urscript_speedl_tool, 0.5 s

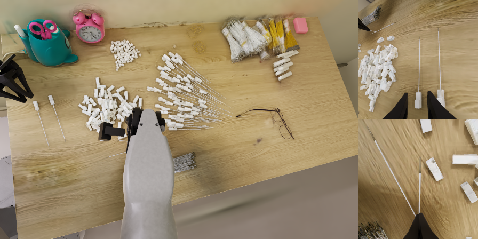R 58 735 135, 0 100 -1, 7 0 100, 0. L -242 703 236, 67 57 -48, -74 59 -33, 21. Camera 776, 23 94 27, 97 -24 0

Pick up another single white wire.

speedl(in_tool([-0.003, 0.015, 0.020, 0.01, 0.00, -0.01]), a=5) # right
rq_move(255) # right
speedl(in_tool([0.000, 0.000, 0.000, 0.00, 0.00, 0.00]), a=5) # left
rq_move(193) # left
